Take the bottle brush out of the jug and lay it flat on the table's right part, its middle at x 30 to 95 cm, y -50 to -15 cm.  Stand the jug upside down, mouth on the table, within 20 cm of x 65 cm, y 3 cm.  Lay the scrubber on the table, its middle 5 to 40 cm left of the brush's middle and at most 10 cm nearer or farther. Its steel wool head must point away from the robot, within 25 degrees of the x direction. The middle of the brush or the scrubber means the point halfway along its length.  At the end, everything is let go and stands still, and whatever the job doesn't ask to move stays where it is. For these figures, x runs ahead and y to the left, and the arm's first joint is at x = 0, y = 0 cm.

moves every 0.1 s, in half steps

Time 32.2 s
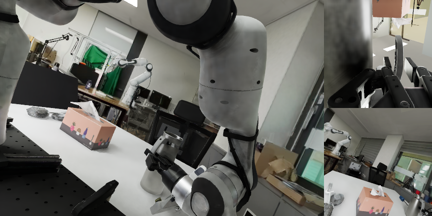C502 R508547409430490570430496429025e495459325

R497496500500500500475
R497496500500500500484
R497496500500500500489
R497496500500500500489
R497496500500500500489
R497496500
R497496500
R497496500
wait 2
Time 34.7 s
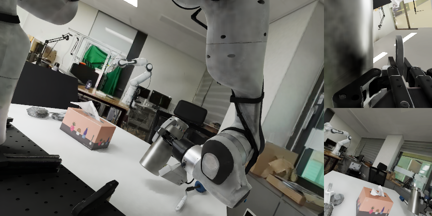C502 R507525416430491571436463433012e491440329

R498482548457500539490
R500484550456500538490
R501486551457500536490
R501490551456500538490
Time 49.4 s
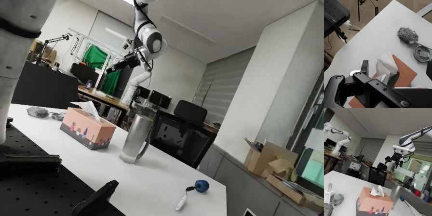C502 R419496470441577476465502594084e435403375

R427500510510486481500
R417500512511482480500
R432500510510486481500
R427500510511486483500
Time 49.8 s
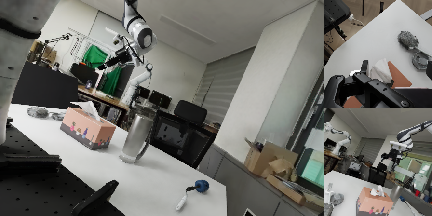C502 R408496471447581473457502590084e431402376

R424498510511486483500
R417500512514484483500
R432498510511488486500
R429498510512486484500
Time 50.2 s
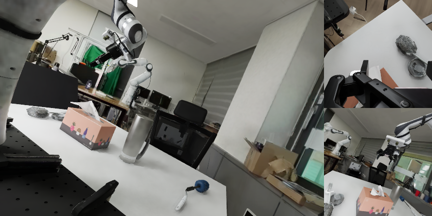C502 R396496472454584471449501586084e427402377

R425498511512484484500
R414498514514482483500
R431496514511488486500
R425498517514486486500
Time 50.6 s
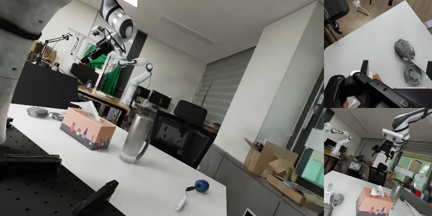C502 R386497472461587470442502582084e424402377

R424502521515482487500
R413506524517480486500
R427504524514484488500
R424516527514482488500
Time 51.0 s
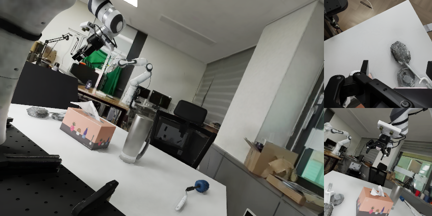C502 R375498472470591471434502575084e419402379

R423526528517480488500
R416536533517476488500
R413552530520472488500
R416564530521470490500
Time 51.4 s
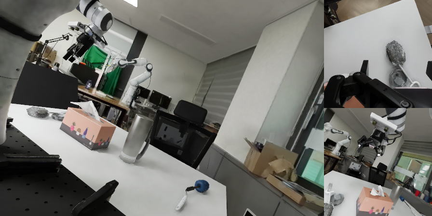C502 R365504474480594474424502565084e416404382

R424570530521472490500
R440578525520472491500
R451584522520472494500
R461590521521472495500
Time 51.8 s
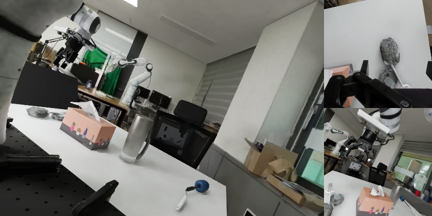C502 R357516476489597479416502554084e413408387

R471566516517478497500
R479568513517478497500
R485570513517478497500
R489582512520476497500
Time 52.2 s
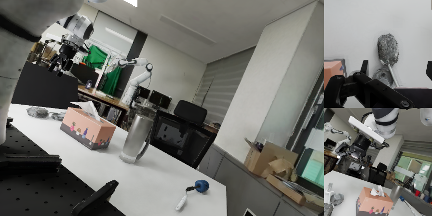C502 R356528476493598483411502546084e412412391

R487564510516480498500
R487570507516478498500
R487572510518476498500
R487578510518476498500
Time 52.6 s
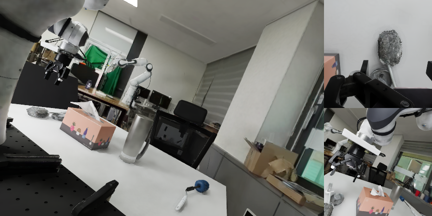C502 R356538477496599488408501539084e411414393

R485564507517480500500
R485558507514482500500
R485548510514482500500
R485540510514482500500
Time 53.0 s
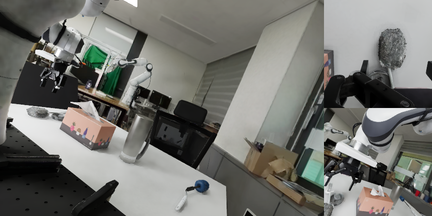C502 R356549476499600492405501532084e410418396

R485534510513484501500
R483528509511486500500
R483520509510488501500
R483516509510490501500
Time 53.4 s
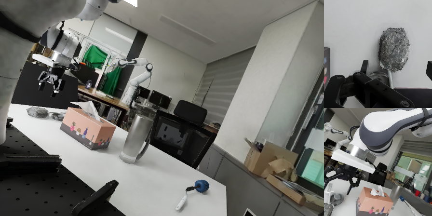C502 R357555477501600495404502527084e409420398

R483514509510490501500
R483514509510490501500
R482514507510490501500
R482510507509492503500
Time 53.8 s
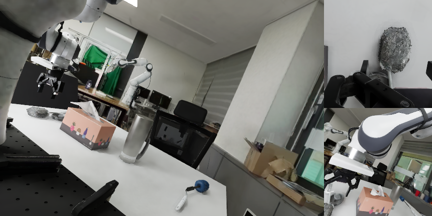C502 R357557477502600496403502524084e408421399

R482504507507494504500
R482498507507494504500
R483496509507494504500
R482494507507494504500
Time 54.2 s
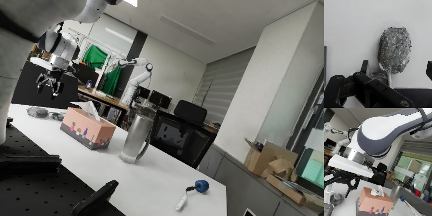C502 R357558477501600497403502524084e408422399

R483494506507494504500
R486496503506496503500
R492496500
R497496500
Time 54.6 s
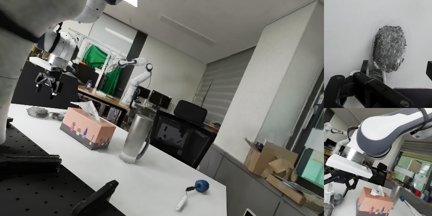C502 R354558478499600499402500522084e407422399

R500496500
R503496500
R504496498
R504496498
R503496500
R501496499
hold
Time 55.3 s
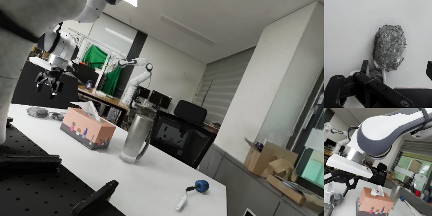C502 R354558478500600500402500521084e407422399

hold
hold
hold
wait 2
R501524501
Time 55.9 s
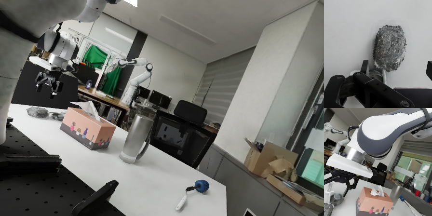C502 R355558478500600500402500521084e407422399

R500548503
R499576504
R493594507
R490586507
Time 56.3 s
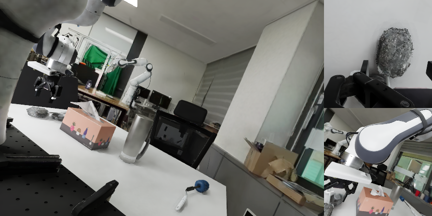C502 R356565476501600500402501520084e406424401

R488580513
R486570517
R488562519
R488546519
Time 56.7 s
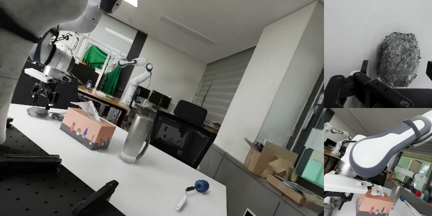C502 R356573476500600499402501520084e405430404

R488542519
R488538519
R489538517
R489540514
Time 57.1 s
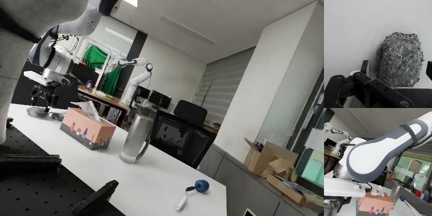C502 R356576476500600499402501520084e404432405

R489540514
R489540514
R489538514
R489532514
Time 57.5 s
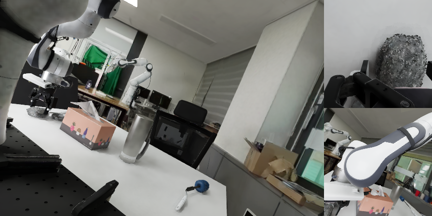C502 R356579476500600499402501520084e403434406

R489526514
R489522514
R489518514
R490516510
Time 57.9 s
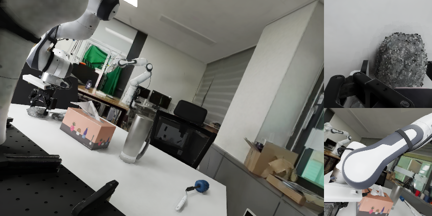C502 R355581478500600500402500521084e403436407

R493512507
R494508503
hold
hold
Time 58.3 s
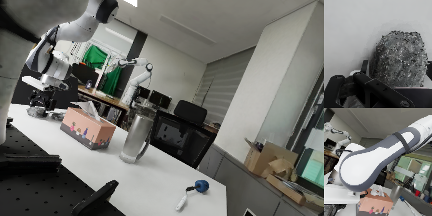C502 R355583478500600500402500522084e403438408

R499494499
R500494497
R500496497
R500496494
R500496494
R501496496
R501496496
R501496496
R503496497
R503496497
R504496496
R504496496
R504496496
R503498497
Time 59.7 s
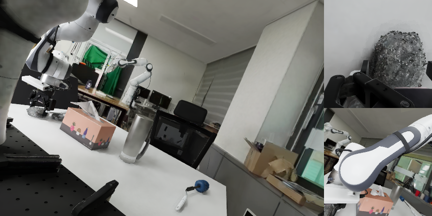C502 R354583478500600500402500521084e403438408

R503498497
hold
hold
hold
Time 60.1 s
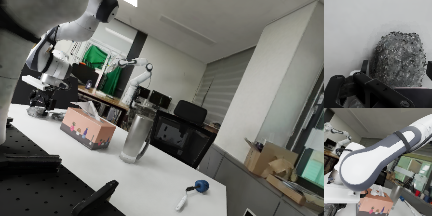C502 R354582478500600500402500521084e403437408

hold
hold
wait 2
R499500501500500500460
R499500501500500500460
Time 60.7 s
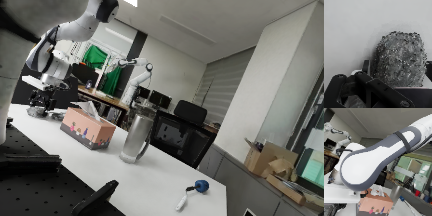C502 R355582478500600500402500522077e403437408

R499500501500500500460
R499500501500500500460
R499500501500500500460
R499502499499500499460
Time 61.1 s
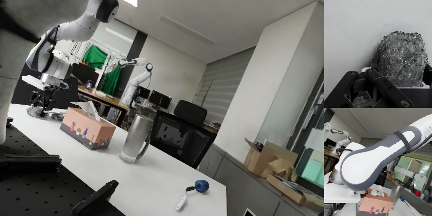C502 R355582478500600500402500522060e403437407

R499502499499500499460
R499502499499500499460
hold
hold
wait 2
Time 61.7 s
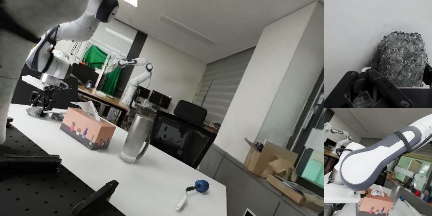C502 R355582478500600500402500521060e403437407

R499480501
R500458503
R500424503
R500396503
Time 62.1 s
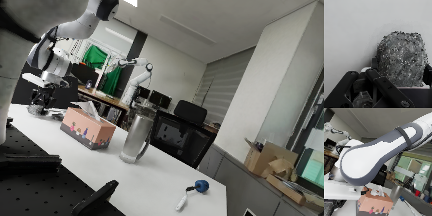C502 R354580478501600499402501521060e403436407

R504378498
R510370493
R514404488
R515442484
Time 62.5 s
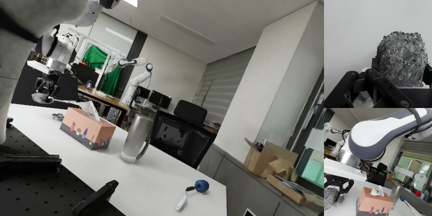C502 R353562480501600500403501523060e404426401

R512476484
R511496486
R507500490
R507498496
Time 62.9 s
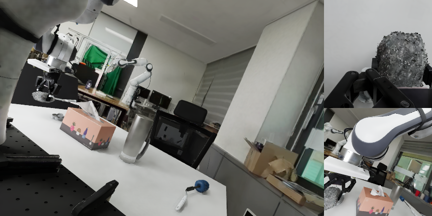C502 R354561478502600499403502522060e405423400

R504494498
R501494501
R499494501
R497496500
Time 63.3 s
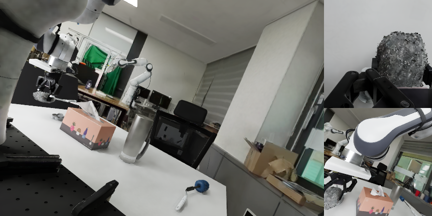C502 R355560478501600498402501522060e405423400

R496498502
hold
hold
hold
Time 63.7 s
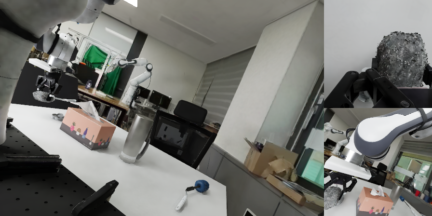C502 R354560478500600499402501521060e405423399

hold
hold
R510472501500510500490
R517442500500522500490
R531400497500536500490
